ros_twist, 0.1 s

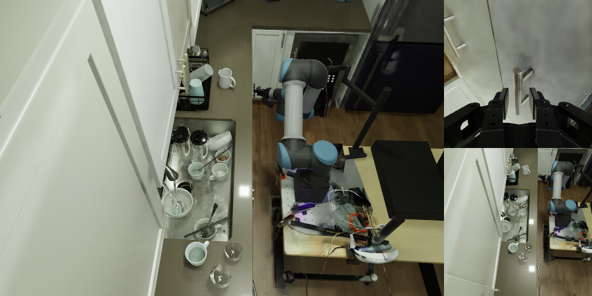R 268 -684 -100, 57 -60 -56, 71 0 71, 26. Camera 425 849 1425, 3 -58 -82, -100 -5 0

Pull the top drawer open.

twist: {linear: {x: 0.001, y: -0.008, z: 0.000}, angular: {x: 0.00, y: 0.00, z: 0.00}}
gripper: {position: 0.026}
